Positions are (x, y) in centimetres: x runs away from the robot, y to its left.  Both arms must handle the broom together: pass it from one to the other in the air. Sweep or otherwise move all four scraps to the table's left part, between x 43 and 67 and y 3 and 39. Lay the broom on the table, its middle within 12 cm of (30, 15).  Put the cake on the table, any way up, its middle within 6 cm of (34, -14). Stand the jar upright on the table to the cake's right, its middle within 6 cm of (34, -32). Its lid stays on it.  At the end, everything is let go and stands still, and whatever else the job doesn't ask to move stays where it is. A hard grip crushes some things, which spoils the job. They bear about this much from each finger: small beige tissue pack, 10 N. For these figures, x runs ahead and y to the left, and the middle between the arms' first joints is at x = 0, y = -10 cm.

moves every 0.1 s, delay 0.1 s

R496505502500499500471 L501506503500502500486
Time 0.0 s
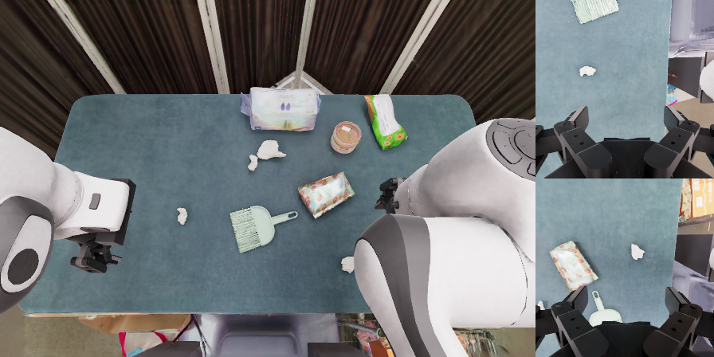C567 R555635281502600501501501400085e554551162 L433638279502600497498497400085e428551163

R491511505500498500471 L501512506500505500486
R478527511500496500471 L504530515500512500486
R465543517499494500486 L506547522500519500500
R451561522498491501500 L508568531499525501500
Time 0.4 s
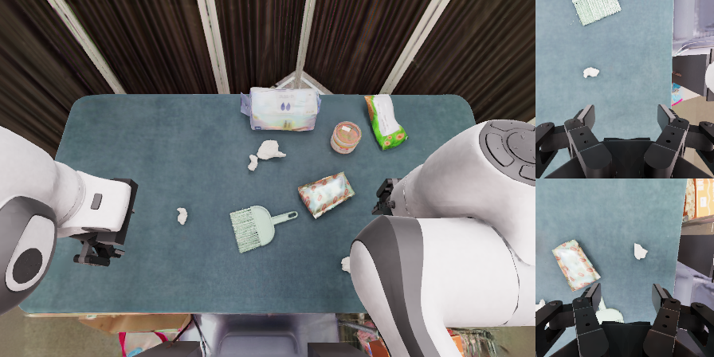C567 R553638283503600503504503400056e554549165 L433641283502600500489501401071e428549168

R442572525497491501500 L508581536498529501500
R438577528496491502500 L508588539497532502500
R437578529496491502500 L507590541497533502500
R438578529496491502500 L506585539497531502500
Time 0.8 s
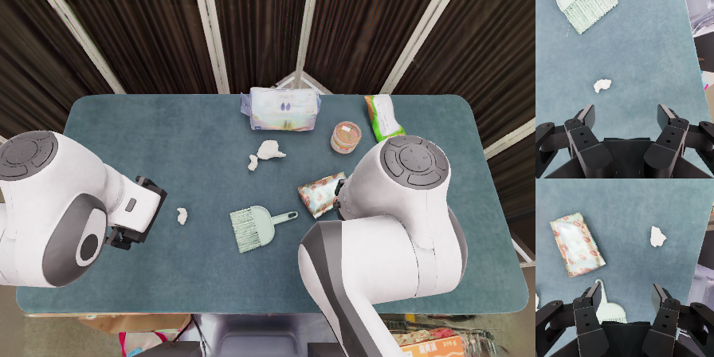C567 R537657291503600504516503401056e553545182 L437663293502600502460503408071e428545187

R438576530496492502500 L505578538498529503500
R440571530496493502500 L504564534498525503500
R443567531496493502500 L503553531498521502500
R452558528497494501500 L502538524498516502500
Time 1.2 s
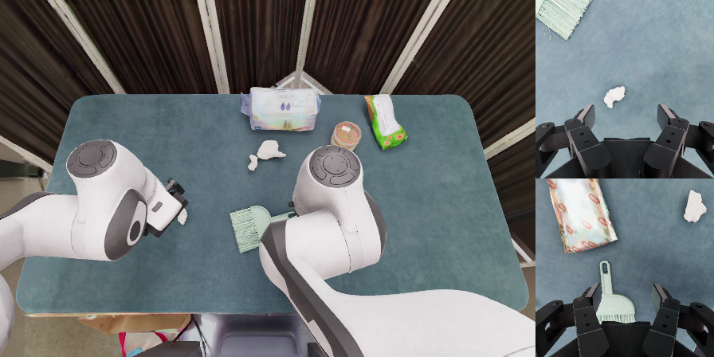C567 R520677298500600502525502403056e549544206 L439683302501600501438501422071e430544211

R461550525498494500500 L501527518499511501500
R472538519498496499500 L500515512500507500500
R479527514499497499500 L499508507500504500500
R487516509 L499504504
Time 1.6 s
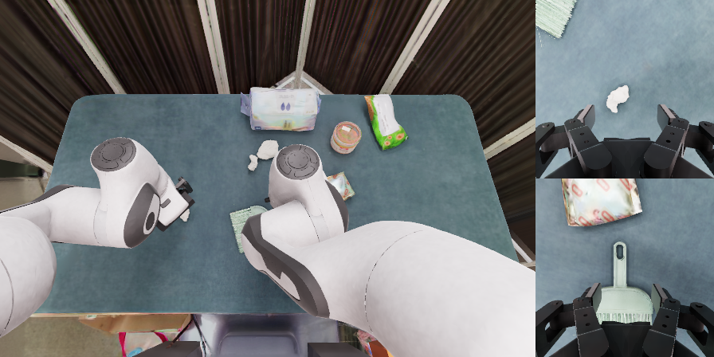C567 R511690303500600500530500405056e546548223 L439689306500600500431500427071e432546221

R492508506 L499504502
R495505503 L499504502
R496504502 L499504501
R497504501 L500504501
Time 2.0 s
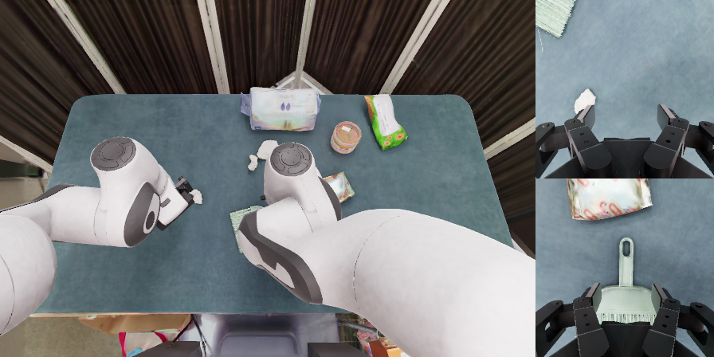C567 R510691305500600500531500405056e545549227 L439688306500600501431500428071e432546221

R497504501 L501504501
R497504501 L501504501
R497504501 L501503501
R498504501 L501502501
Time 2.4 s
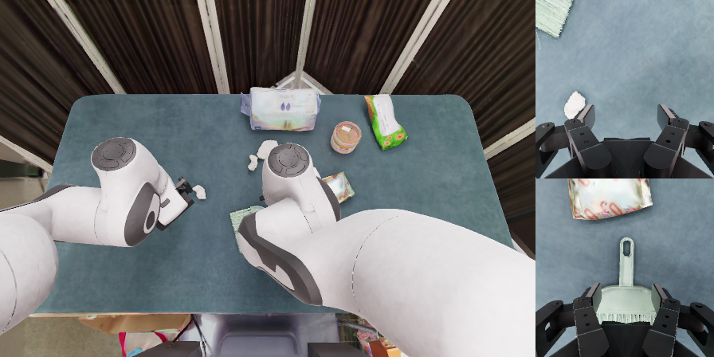C567 R509691305501600500531500405056e545549227 L439689306500600500430500429071e432547222

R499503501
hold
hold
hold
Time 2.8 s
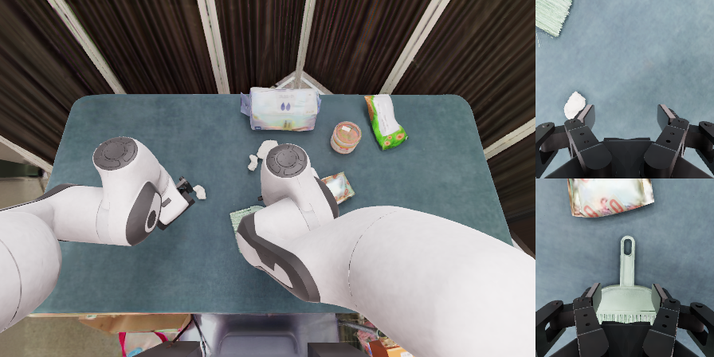C567 R509692305500600500531500405056e545550228 L439690307500600500430500428071e432547223

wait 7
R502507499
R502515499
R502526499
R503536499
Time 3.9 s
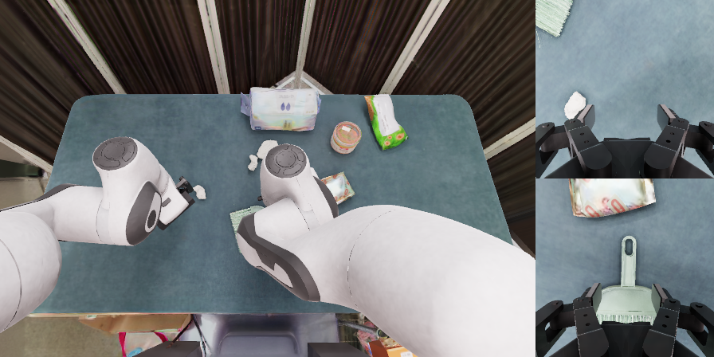C567 R509693305501600501531500405056e544551230 L439690307500600500430500428071e432547223

R503536498
R502532498
R501525499
R500518501
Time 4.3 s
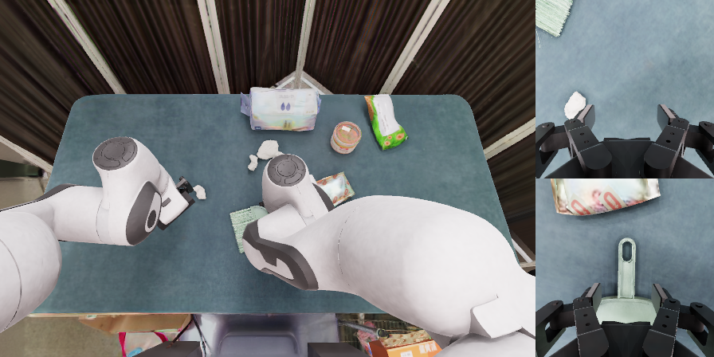C567 R510703304500600500531500405056e544554236 L439690307500600500430500428071e432547223

R499511502
R499506503
R499503503
R499502503
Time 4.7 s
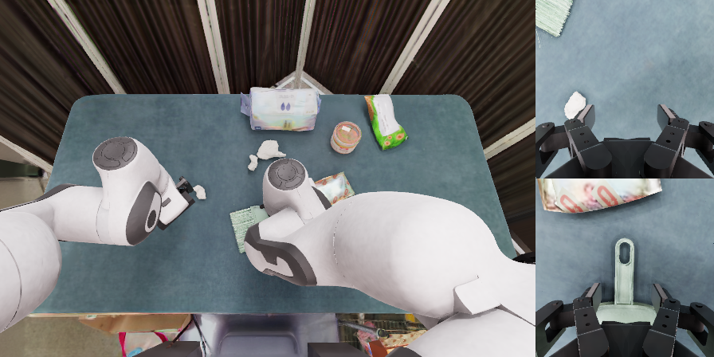C567 R509705304500600500531500405056e543555238 L439690307500600500430500428071e432547223

R500502503
R500503502
R500503501
R500503500
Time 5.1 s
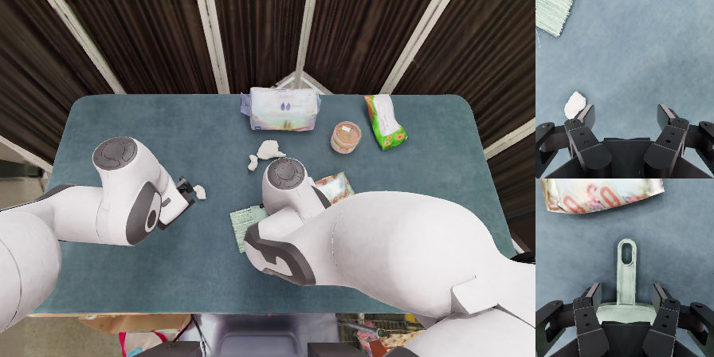C567 R510705305501600500531500405056e543555238 L439690307500600500430500428071e432547223

hold
hold
hold
hold
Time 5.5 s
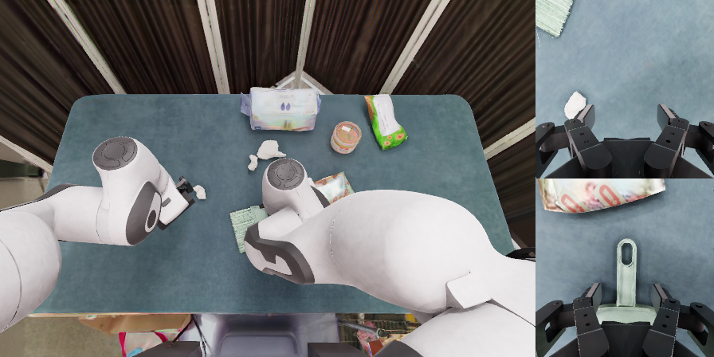C567 R509706305501600500531500405056e543556239 L439690307500600500430500428071e432547223

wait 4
R500499500500501500460 L500500499500500500481
R500498500500501500460 L500500499500500500481
R500498500500501500460 L500500499500500500482
R500498500500500500460
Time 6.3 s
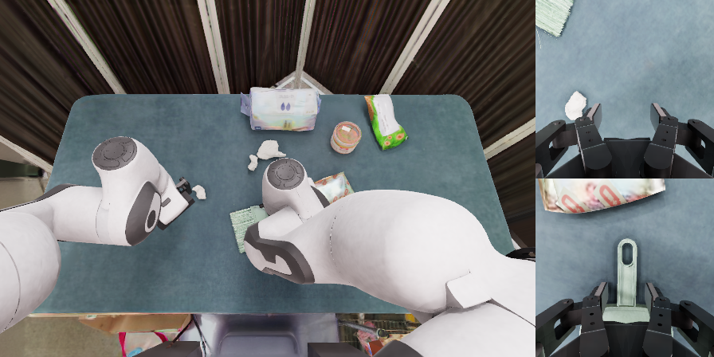C567 R509706305501600500530500405028e543556239 L439690307500600500430500428052e432547223

R500498500500500500472
R500498499500500500480
R500498499500500500480
R500498499500500500480
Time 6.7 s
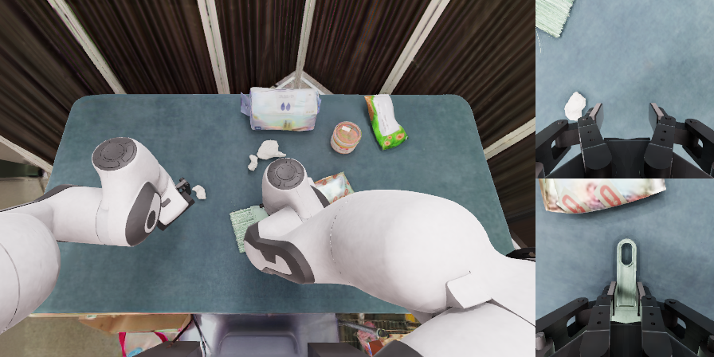C567 R509706305500600500530500405020e543555238 L439690306500600500430500428052e432547222

R500491499
R500483499
R499460499
R497439497
R493434495497501510490 L502499500499499497500
R490436493495502521490 L504497500497498494500
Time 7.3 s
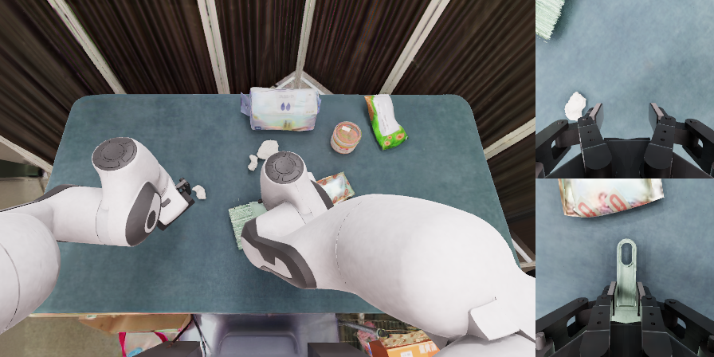C567 R508695306499600500528501404020e544552232 L440690306501600500431501428052e432547222

R491449491494502531490 L510493499494494486500
R495463490494503535490 L514489499491491479500
R494473490493504537490 L517484502489489472500
R490477491493504539490 L518481504487488468500
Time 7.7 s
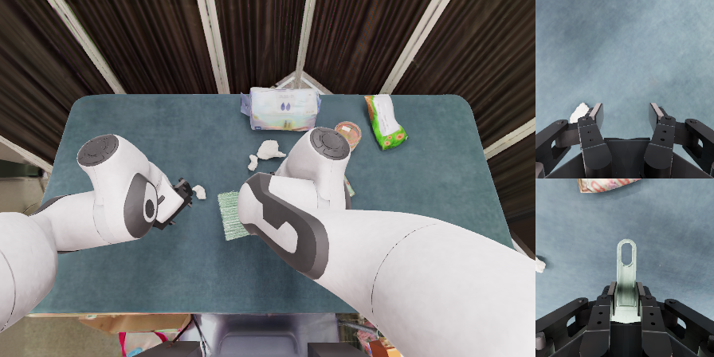C567 R504680306466594496523504403020e548547222 L445688304521598493438508422052e431547222

R485476492494504540490 L518480506486487466500
R482473496495504541490 L518481507486486465500
R481471499495505541490 L517485508485485465500
R480470502496505542490 L517490508485486465500
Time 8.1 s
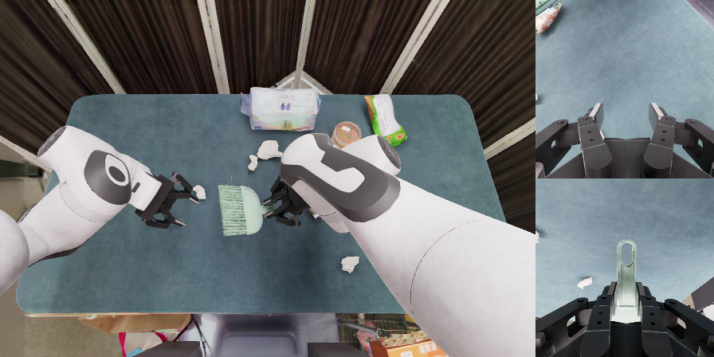C567 R500673302432572492516503401020e551547222 L453678302557581487455517412052e429547223

R480472505496506543490 L516494509484486465500
R480475507496506543490 L516496509484486465500
R482478509496506542490 L515497509483486464500
R483480510497507540490 L515497509483487464500
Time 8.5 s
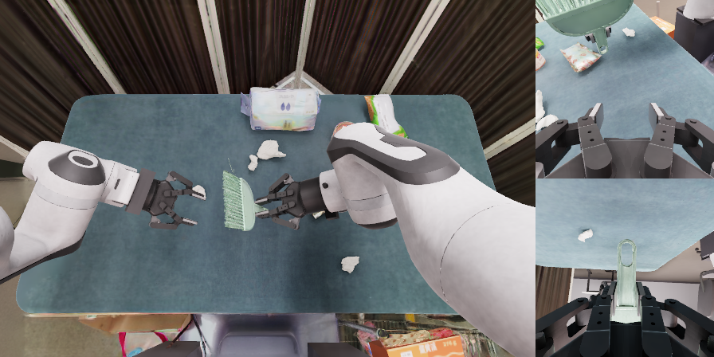C567 R495664300408539492509501400020e555549227 L461672301585552488476517404052e425550230

R485483511498507535490 L515498508484487464500
R488484512499507530490 L515499508484487464500
R491487512500506523490 L523500508485488468500
R493488512501505517490 L531500507487490472500
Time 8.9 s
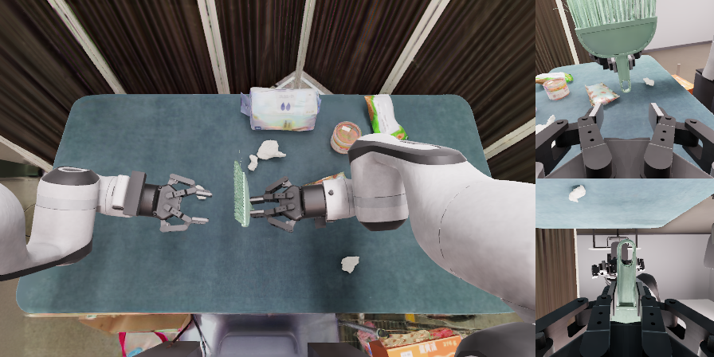C567 R491660300401510495505497400020e559553236 L468667302599516497496508400052e422555240

R496491512503504512490 L542503505491495482500
R497492512504504508490 L550505503494498490500
R498493512504504506490 L546506501496500495500
R498493511504504506490 L539507500497501498500
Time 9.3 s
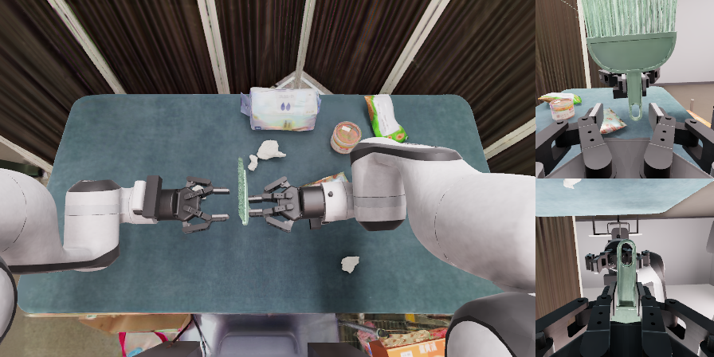C567 R491660301400505495505497400020e560556240 L482665303600500502502502400052e423559246

R498493510504504506490 L528509500497501500500
R499496508503503505490 L519511500497500501500
R499499505502502503490 L510511500497500501500
R499501503 L503511500497500501500
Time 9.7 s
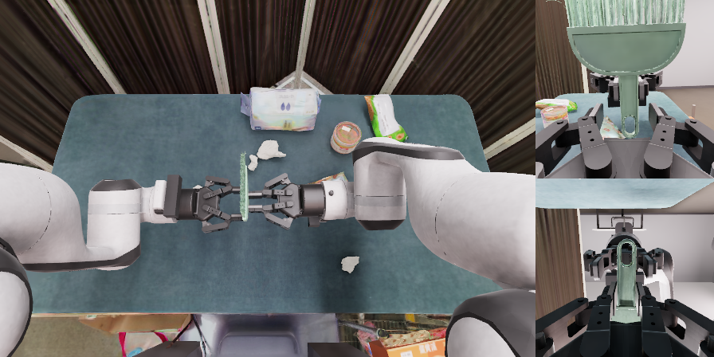C567 R491658303400501498502500400020e560556240 L490665303600499501501502400052e425559247

R498501501 L500511500497500501500
L499511500497500501500
L499510500497500501500
L499510500
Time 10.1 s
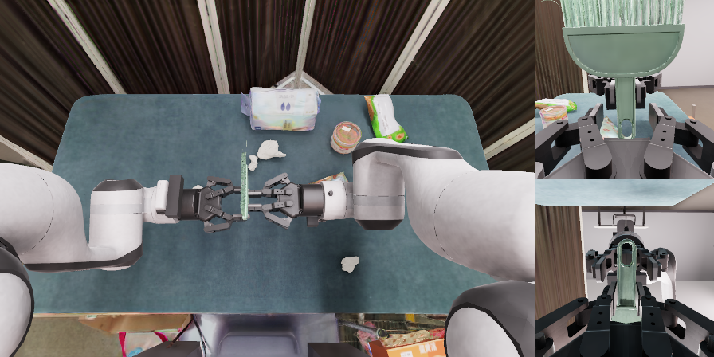C567 R490658303400500498502501400020e561557241 L490665303600499501501502400052e426559247

L500509500
L500508500
L500506501
L500504501
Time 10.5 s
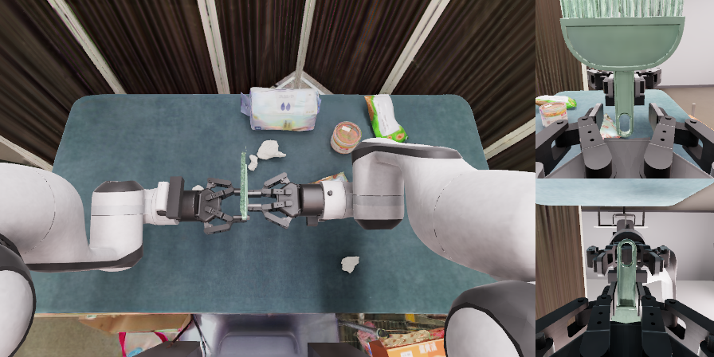C567 R490658303400500498502501400020e561557241 L490667303600500501501500400052e426560248

L500501503
L500499503
L500498504
L500498503
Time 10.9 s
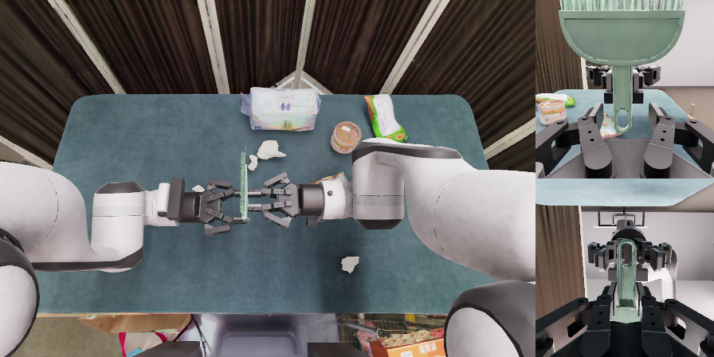C567 R490658303400500498502501400020e561557241 L490668303600500501501500400052e426560248

L500499502
hold
hold
hold
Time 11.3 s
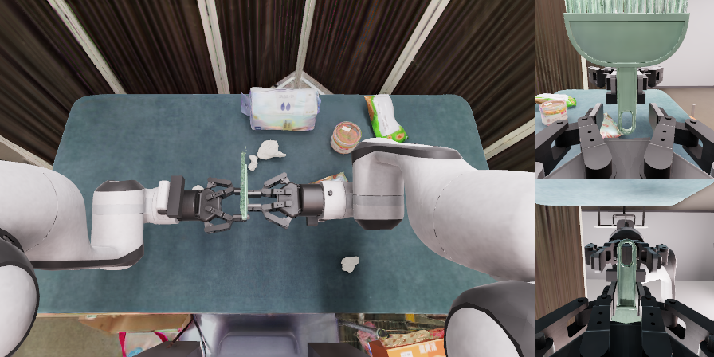C567 R490658303400500498502501400020e561557241 L490667304600500501501500400052e426560248

hold
L500500499500500500460
L500500499500500500460
L499500500500500500460
L499500500500500500463
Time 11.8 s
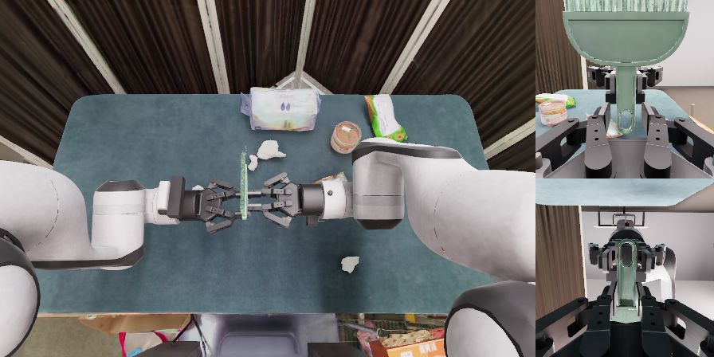C567 R490658304400500498502501400020e561557241 L490667303600500501501500400021e426560248

L499500500500500500479
L500500499500500500480
L500500499500500500480
L500500499500500500480
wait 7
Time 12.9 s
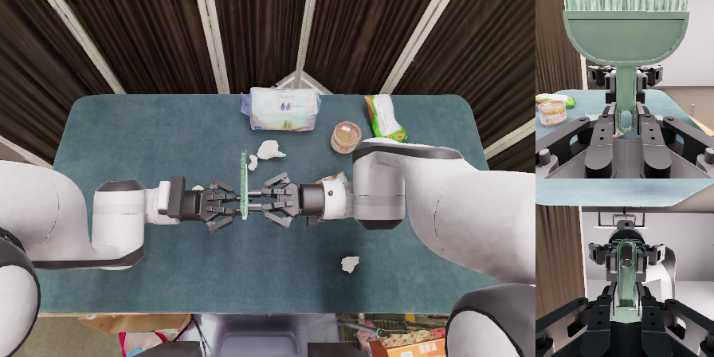C567 R490658303400500498502501400020e561556241 L490667303600500501501499400020e426560248

hold
R500500500500500500540 L491500500
R500500500500500500540 L483500500
R500500500500500500540 L463501497500500503490
R500499500500500500540 L445503493500500505490
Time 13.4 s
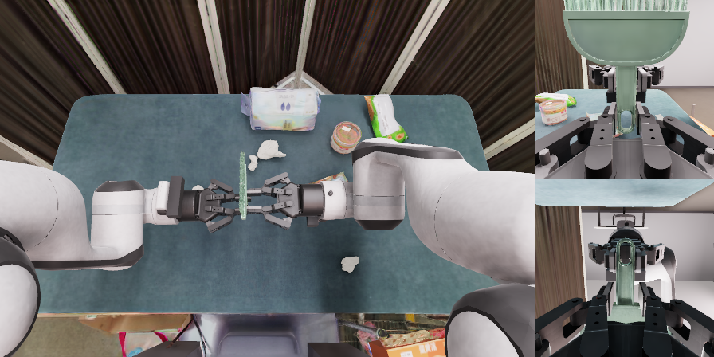C567 R490658303400500498502500400040e561556241 L487668304600501502502499400020e425560248

R508500501500500500535 L438505486500501516490
R515500502500500500524 L438506481500501526490
R534503499500500498513 L443506477500501535490
R550504495501499496500 L448502472500501539490
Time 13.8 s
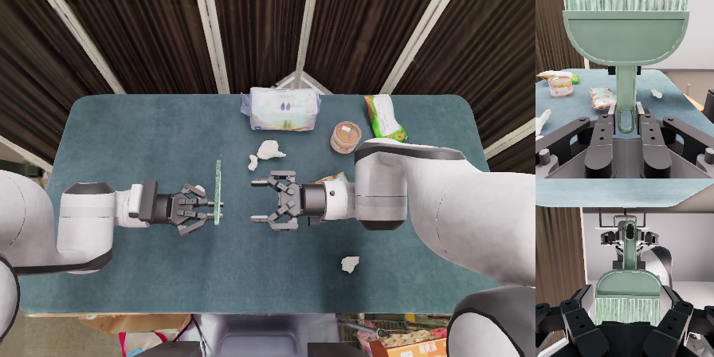C567 R493658304400501500500500400075e562556240 L467676301598522501502498400020e422557242

R558509487502498486500 L451499467500501541490
R559513481503497476500 L452500464501501541490
R554516474503496467500 L452503464501501541490
R548517470504495462500 L451505464501501541490
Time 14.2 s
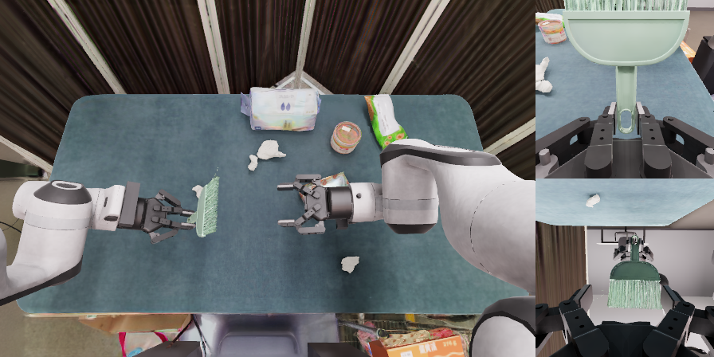C567 R511664301402520499501501400075e563552233 L450680295580560500501498400020e424548226

R545517467504495460500 L450507465501501541490
R544518466504495460500 L449508467501501540490
R545520466504495460500 L450509468502501540490
R546522466504495460500 L449509469502501541490
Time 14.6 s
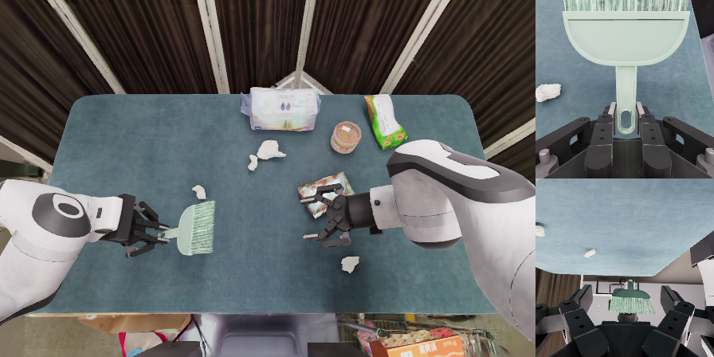C567 R525669292418557497505502400075e558546216 L433685286549587498501497400020e426544211

R547524467504495460500 L453512471502501540490
R547524468504495460500 L455513473503501538490
R547525468504495460500 L463518478503501530490
R547526469504494460500 L469522482503501523490
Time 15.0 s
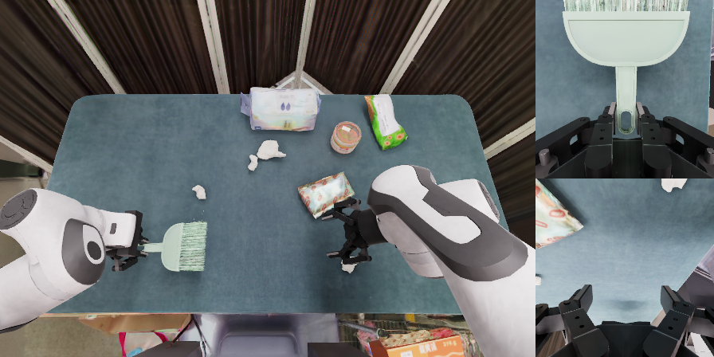C567 R540677284448585498508502400075e552543200 L420691279512599497502497400020e429543205

R543526472504494462500 L478526488503501513490
R540526475503495464500 L485531493502501507490
R534523480503495470500 L491531497501501503490
R529521484502495475500 L496528500
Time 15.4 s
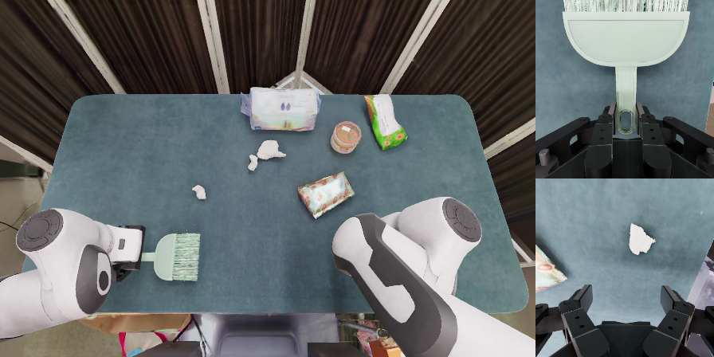C567 R552685276483598499511501401075e547543193 L414698276501600500502500400020e429544210

R521515489501496482500 L499523503
R515511494500496487500 L500518505
R508506498500496492500 L500511507
R505503501500497495500 L499505508
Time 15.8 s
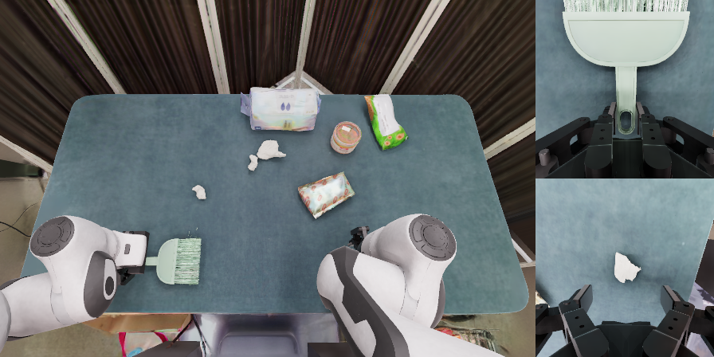C567 R557688272497600500512501401075e544544192 L414704274501600498502498400020e426545218

R502502502500497497500 L498502508
R502501502499497497500 L498500508
R501501501499496497500 L498500508
R501501501499496497500 L498500507
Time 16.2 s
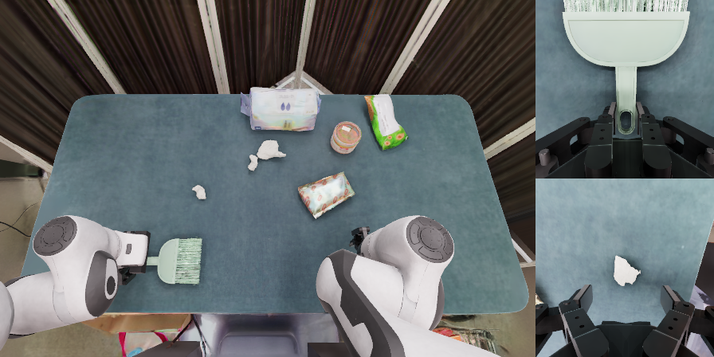C567 R558689272499600501512501401075e544544192 L414705275501600499502499400020e425546220

R500501501499497498500 L499500506
L500501504
R500501502 L501501502
R500500502
